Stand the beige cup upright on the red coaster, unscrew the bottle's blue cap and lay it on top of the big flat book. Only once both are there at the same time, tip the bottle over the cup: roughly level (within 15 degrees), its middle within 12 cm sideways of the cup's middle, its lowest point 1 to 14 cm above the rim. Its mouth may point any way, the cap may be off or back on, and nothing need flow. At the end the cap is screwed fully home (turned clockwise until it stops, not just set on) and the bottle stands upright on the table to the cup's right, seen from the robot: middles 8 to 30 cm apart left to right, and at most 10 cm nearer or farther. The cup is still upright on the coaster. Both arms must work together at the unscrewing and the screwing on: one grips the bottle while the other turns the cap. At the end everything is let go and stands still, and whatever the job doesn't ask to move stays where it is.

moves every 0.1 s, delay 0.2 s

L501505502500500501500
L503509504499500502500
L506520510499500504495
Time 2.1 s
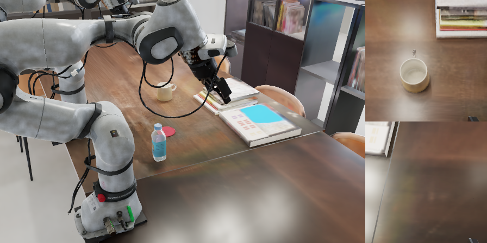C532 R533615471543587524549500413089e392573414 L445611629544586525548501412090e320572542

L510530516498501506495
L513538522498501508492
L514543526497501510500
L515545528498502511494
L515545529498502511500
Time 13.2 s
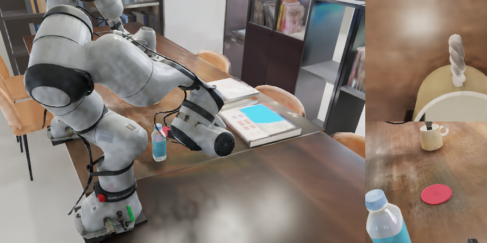C532 R501664497465542584594516531089e444554404 L452697652497600507539508408005e394548590

R497532504504481496500 L505463477500512500495
R496537503503479495500e554515696 L506464470500513500495
R492544504504476494500e560523620 L505469464501514500495
R487547507506474496500e569529543 L505478457501515500495
R484542510510475498500e578532474 L506484453501516500495
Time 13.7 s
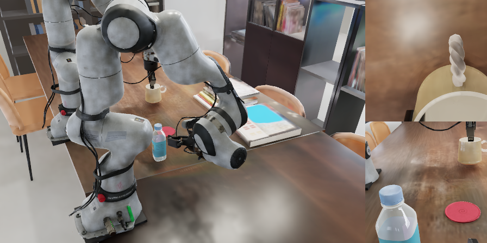C532 R496671501446531578584509554089e471547441 L457690646498600506526507404005e390547586

R489525513515479499500e570525436 L506487453501517501495
R495512515517481497500e561520419 L507488455502517501495
R499505513516483494500e547514419 L508488457502516500495
R502501513515485493500e537512427 L508488457502516500495
R503499514514487493500e528510437 L508488458502516500495
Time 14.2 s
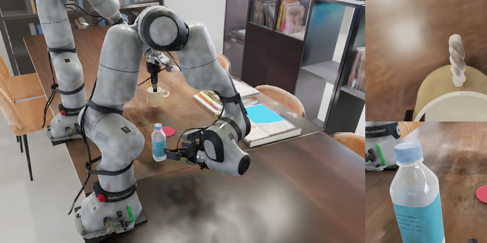C532 R490685501433530568573513567089e486555457 L463688629499600506506506400005e386545581

R505497513512490493500e522509448 L508488458502516500495
R506497510509493494500e517508459 L509488458502516499495
R507498505507495496500e512506469 L509488458502516499495
R505500500504497498500 L509488458502516499495
R502502498 L509488458502516499495
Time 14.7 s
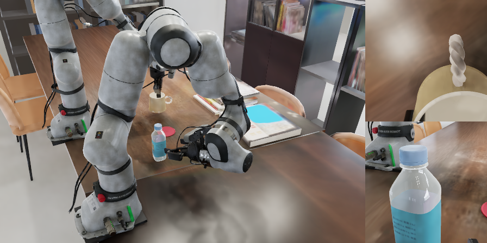C532 R490685505427526564566502575089e493557443 L470688613500600506486506401005e386545578

R500504498 L510488459501516499495
R499503498 L510488459501515499495
R499503497e504503489 L511488461501515498495
R500502497e503503487 L511488464501513498495
R501501498 L510488471501511498495
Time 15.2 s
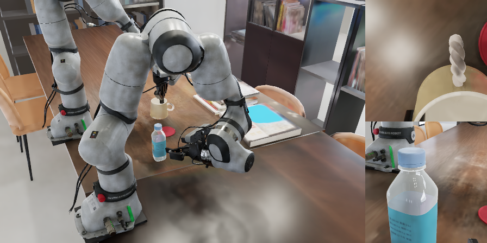C532 R490685505427525563565500576089e495558439 L475688597501600507467506406005e386545575

R502500498 L510488477500509498495
L510488482500507498495
L509488486500506499495
Re501501490 L508489488501505499495
Re500501488 L507490489501504499495
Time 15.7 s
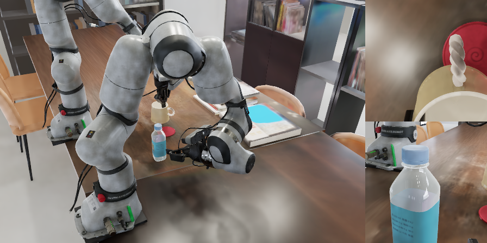C532 R491685504427525563565498576089e496559436 L478688586502600506454507411005e387545573

L506491491500503499495
L506492492500503499495
R499501498 L506492492500503500495
R498502499 L507492491501503500495
R497501500e501502488 L506493493
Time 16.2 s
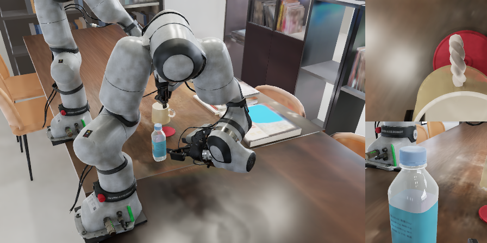C532 R491685505426525563565499576089e496559433 L479687582503600506450507414005e387545572

R498501500e500502489 L505493495
L503494498
L503494500
R498501499 L503494500
R497500500 L503494500
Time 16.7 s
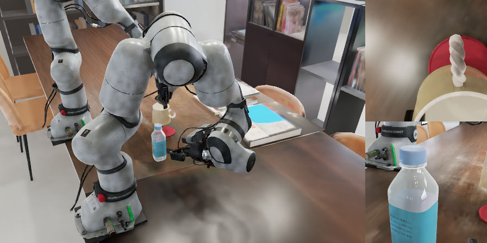C532 R491685505426525563565499576089e497560431 L480686580504600506448507415005e387545572

R498500500 L502495500
L501496501
L500498502
L499499502
L499499502
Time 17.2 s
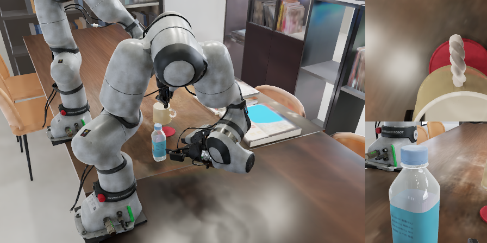C532 R490685505426525563565499576089e497560430 L481685580503600507448507415005e387545572

L499500502
L499499502
L499499502
hold
hold
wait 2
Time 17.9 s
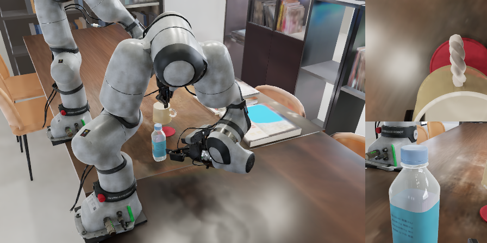C532 R490685505426525563565499576089e497560430 L481685580503600507448507415005e387545572

R496501503 L501502498
R492502505 L503504496
R483506512 L508510491
R475509519 L513516487
R468511526e508506496 L516523485
R465512531e512510494 L519529485
R467511532502502501500 L517531489
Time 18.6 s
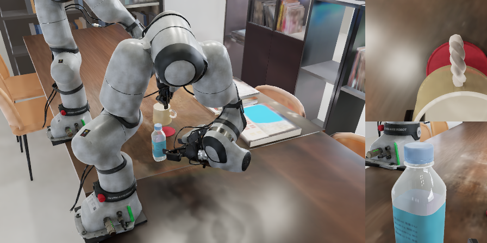C532 R486687507425527561563500577089e497560431 L482686578503600507449508414005e388545572

R471509531503504502500 L514530492
R481507526503504503500 L511525495
R487505521504504502500e520520479 L510520496
R494503516504504502500e518520475 L509515497
R497500514504504502500 L508512498
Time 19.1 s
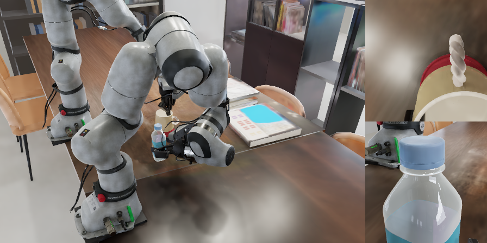C532 R474691514425529559562501578089e499562431 L484693575502600507449508414005e396547573

R499498509504503503500 L507510498
R500499507503502503500e511514482 L507509498
R499499505502501502460e509512486 L507508498
R499499506502501502460 L507508498
R499499505502501502460 L506508499
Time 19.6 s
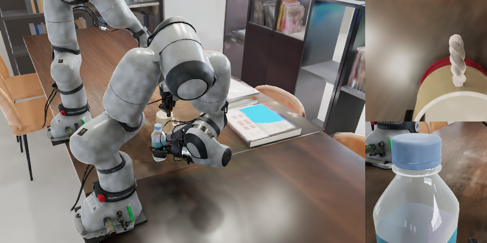C532 R473692517426528562564500577088e502565426 L485694575502600507449508414005e398548573

R499500503501501502460 L504507499
R500500502501500501460 L503504500
R501500501500500500460 L501501499
R502500501500500500460
R502501500
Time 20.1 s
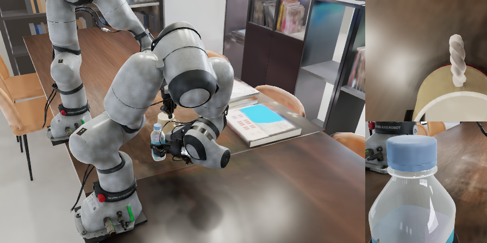C532 R472691518426525563565500576059e504567423 L486697575503600507448508415006e400548573

R502501500
R502501500
R502501500
R502501500 L500499500499500500540
L499500501500500500540
L499500501500500500540
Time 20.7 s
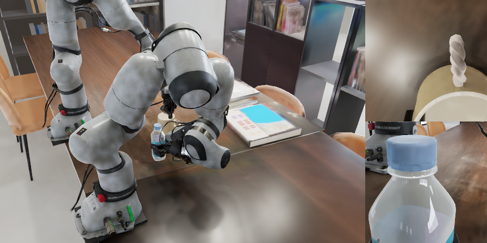C532 R473691518426525563565500576059e504568423 L486696574503600507448508415006e400548573

L497500501500500500531
L496501501500500500518
L496501501500500500506
L496501501
L496501501
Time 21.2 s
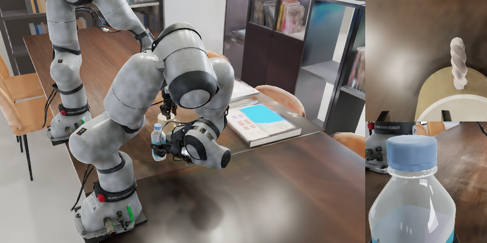C532 R473691518427525563565500576059e504568423 L487696574504600507448508415048e400548573

L496501501
L497501501
L498500501
hold
hold
hold
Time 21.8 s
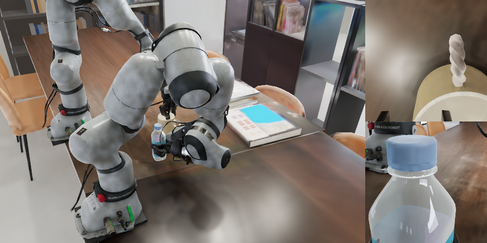C532 R473691518427525563565499576059e504568423 L486697574504600507448508415049e400548573

hold
L500491501
L500484501
L499469499500503500500
Re504510481 L497456496499505501500
Re504513476 L496455494499505502500
R500502500 L495451487499509502500
R501502500 L494451480498513502500
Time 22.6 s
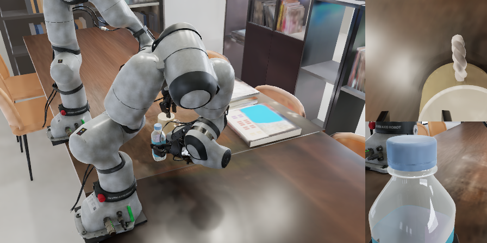C532 R473691518426525562564500577059e504568422 L487691575505600507447509416049e396547573

R501503500e504516471 L494457477498514503500
R500503501e503516472 L494459469498517503506
R500504501 L494461463497519503506
R500504501499502498490 L496471467497515503506
R500504501499502497490 L495475464497515503500
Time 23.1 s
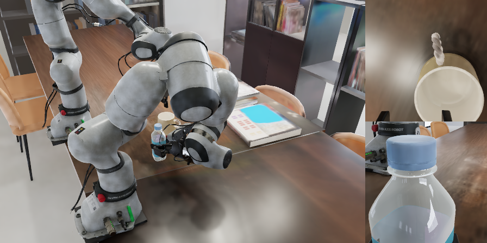C532 R473691518425524562563500577059e506573416 L485676571505600508435509425051e383544570

R500504500499501497490e499511478 L494477460497516504500
R500504500498501497490e498512477 L493476454497518504500
R500504499499502497490 L492473450497520504500
R500504499499503497490 L492473448497520504506
R500504499499503497490 L491473448496520504506
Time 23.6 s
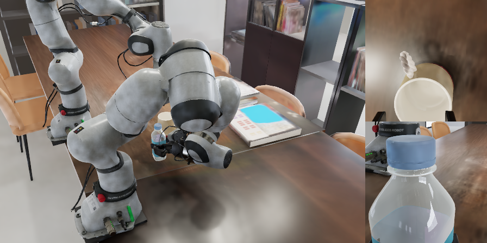C532 R473691518424523561563501578059e507576412 L484668560505600506421508439055e376544568

R500504499499502497490e497508483 L491478447496520504508
R500504499498501497490e496507483 L491483447496521504500
R500504499498501497490 L490488445497521504500
R500504499499502497490 L489492444497521505500
R500504499499502497490 L490493445497520505500
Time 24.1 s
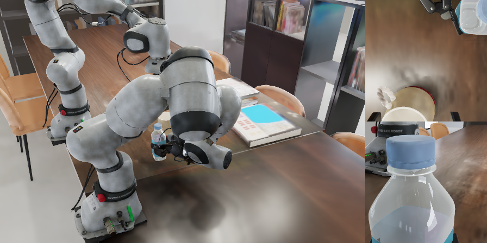C532 R473691518425523562563501577059e508579407 L482662544505600504409506459062e373544567

R500504499499502497490 L491495449497518505500
R500504499498502496490e495504487 L494496456496515505500
R500504499498502496490e495505486 L495498461496513506500
R500504499499502496490 L497500465497511506500
R500504499499502497490 L498501467497510506500
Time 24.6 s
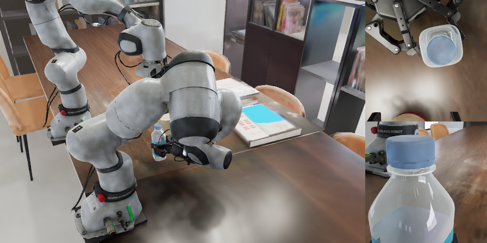C532 R473691518424523561563501577059e508581405 L478660530505600504402506479063e372544566

R500504499499502497490 L498501469497509506500
R500504499499502497490 L498501471497508506500
R499504499499502497490 L498500475497506506500
R500504498499502497490 L498500475497506505500
R500504498499502497490 L498500475497506505500
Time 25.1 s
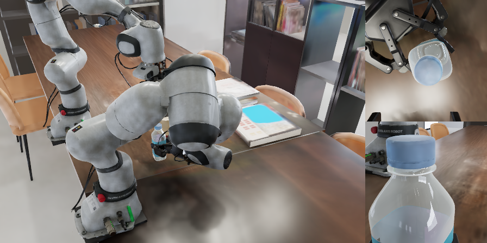C532 R473691518425523562563501577059e508582403 L477660524504600503401505489063e374544566

R500504498499502497490 L498500474497506505500
R500504498499502497490 L498500476497505505500
R500504498499502497490e495503489 L499500479497504506500
R500504498499502497490e495503489 L499501481497503506500
R500504498499502497490 L499501483497503505500
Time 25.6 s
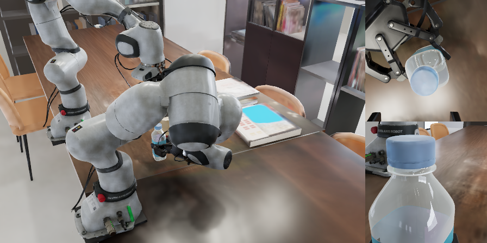C532 R473691518425523562563501577059e508582403 L477660521504600503400505492063e375544566

R500504499499502497490 L499500483497503505500
R499504499498502496490 L499500483497503505500
R499504499498502496490 L500500486497502504500
R499504498498502496490 L501501490498501503500
R499504498498502496490 L501501495
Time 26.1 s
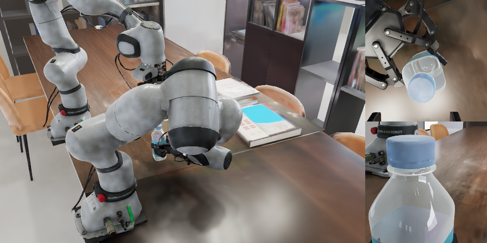C532 R473691518425522562564501577059e508584402 L477660518502600501400502494063e376544565

R499504498498502496490
R499504498498502496490
R499504498498502496490 L498499501
R499504498498502496490 L498498502
R499504498499502497490 L498498502
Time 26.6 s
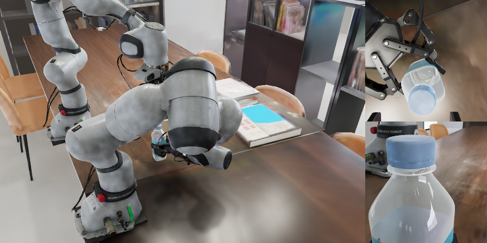C532 R473691518425522562564501577059e508584402 L477660516499600500400499495063e379544565

R499504498499502497490 L498498502
R499504498499502497490 L498498502
R499504498499502497490 L498498502
R499504498498502497490 L498498502
R499504498499502497490 L498498502
R499504498498502497490 L498502501500501500500
R499504498498502497490 L497507500
R499504498499502497490 L496515498500503500500
R499504498499502497490 L495523497500503500500
R499504498499502497490 L497528496500503499500
R499504498498502497490 L501531496
R499504498498502497490 L503528496
R499504498498502497490 L505525497
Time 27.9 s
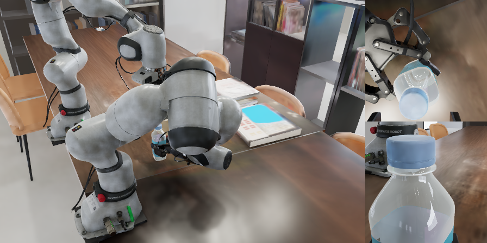C532 R473691518425522562564501577059e508584402 L475664516499600500400499497063e379544565

R499504498499502497490 L506519497
R499504498499502497490 L506514498
R499504498499502497490 L506511498
R499504498498502497490 L506509498
R499504498498502497490 L506509498
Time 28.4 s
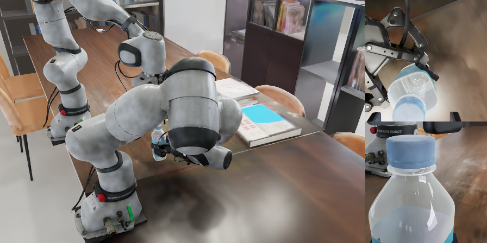C532 R473691518425522562564501577059e508584402 L474668515499600500400499498063e381545564

R499504498498502497490 L506509498
R499504498498502497490 L505509499501501499460
R499504498498502497490 L504508501501501499460
R499504498498502497490 L503505501501500500460
R499504498498502497490 L502501501501500500460
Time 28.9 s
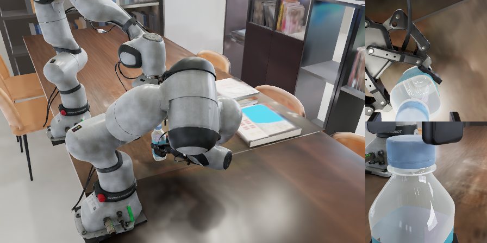C532 R473691518425522562564501577059e508584402 L475670515500600499400500498054e383545564

R500504498499502497490 L500499501501499500470
R499503498499501497490 L500499501501499500471
R500503498499501497490 L500499501501499500471
R500503498499501497490 L500499501501499500471
R499503498499501497490
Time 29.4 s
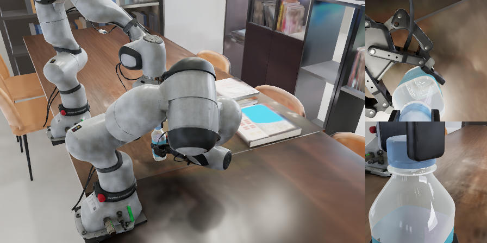C532 R473691518425523562564500577059e508584402 L476671515500600500400500499030e384545563

R500503498499501497490
R500503498499501497490
R499503498499501497490
R499504498499501497490 L500498501
R499504498499501497490 L500497501
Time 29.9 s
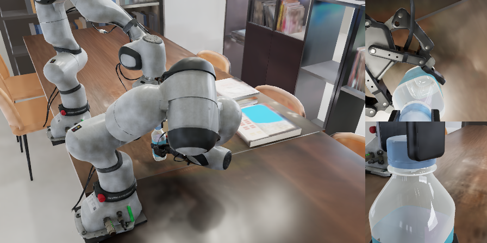C532 R473691518425523562564500577059e508584402 L476671515500600500400500499030e384545563

R500504498499501497490 L500497501500478501490
R500504498499501497490 L500496501500457501490
R500504498499501497490 L500496501500441501490
R500504498498501497490 L500495501499435500490
R500504498498501497490 L500495501499432500490
R500504498499501497490 L500495501499431500490
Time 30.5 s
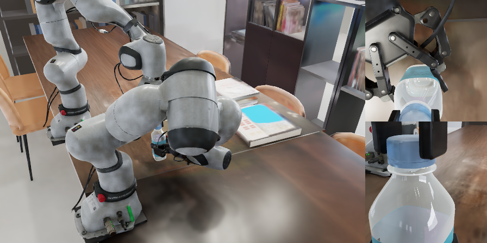C532 R473691518425523562564500577059e508584401 L476671515500600501410500457030e384545563

R500504498 L500494500499430500490
R500504498 L500494500498430500490
R500503498 L499494500498430500490
R500503498 L499494500498430500490
R499503498 L498494500497430500490
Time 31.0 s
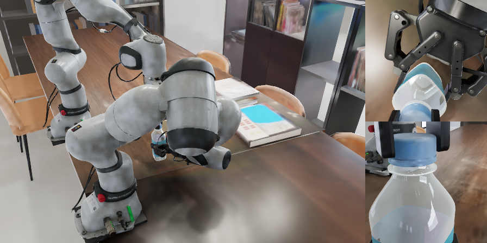C532 R473691518426523563565500576059e507584401 L477670515501600502480502402030e384545563

R499503498 L498496500497429500490
R499503498 L498497499496429500490
R499503498 L498497499496429500490
R499503498 L498496499497429499490
R499503498 L498496499497429499490
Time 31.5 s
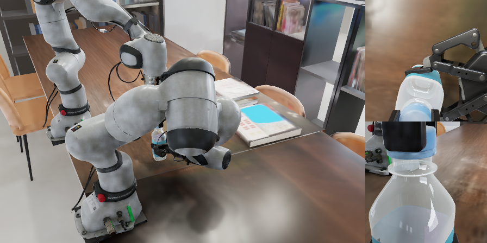C532 R473691518426524563565500576059e507584401 L477669515500600502567502426030e383545562

R499503498 L498496499497429499490
R499503498 L498495499497429499490
R499503498 L498495498497429499490
R499503498 L498497499497429499490
R498503498 L498493499496451499490
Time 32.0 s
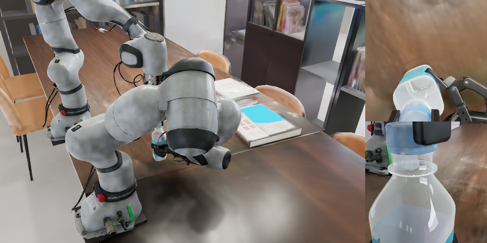C532 R473691518426524563565500576059e507584401 L477668516500600503598499519030e383545562

R499503498 L499489499496472499490
R499503498 L499480499496488499490
R499503498 L499471499497494499490
R499503498 L499467499497497499490
R499503498 L498466499498498499490
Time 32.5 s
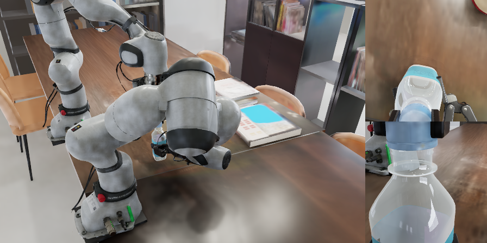C532 R473691518426524563565500576059e507584401 L477667516499600502582500557030e382545562

R499503498 L497475498
R499503498 L496483498497499499490
R499503498 L496489498497499499490
R499503498 L495492498497500500490
R499503498 L495493498497500500490
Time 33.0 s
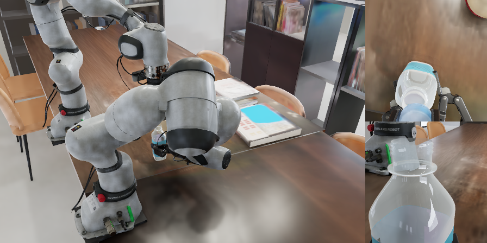C532 R473691518426524563565500576059e507583401 L477660516500600503581498558030e378545561

R499503498 L495493498497500500490
R499503498 L496493500
R499503498 L497494501
R499503498 L498497503
R499503498 L498500503
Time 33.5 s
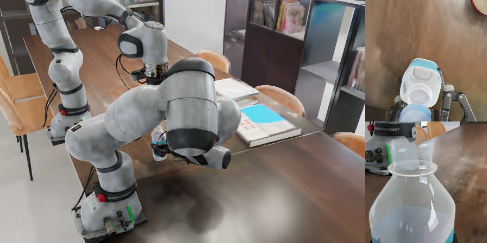C532 R473691518426524563565500576059e507583401 L477659515500600500581500559030e377545561

R499503498 L498503502
R499503498 L499503501
R499503498 L500503500
R499503498
R499503498 L502501499
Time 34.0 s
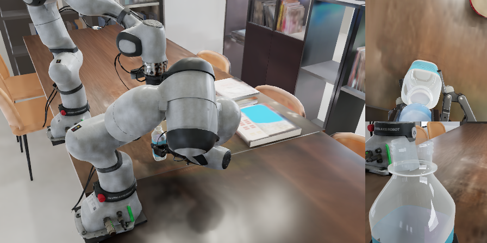C532 R473691518426524563565500576059e507583401 L476658516500600500581500558030e375545561

R499503498 L502500499
R499503498 L502500498
R499503498 L502500498
R499503498 L502500498
R499503498 L501500499
R499503498 L501501499
R499503498
R499503498
R499503498 L504502502
R499503498 L509502505
R499503498 L519504513
R499503498 L528506519
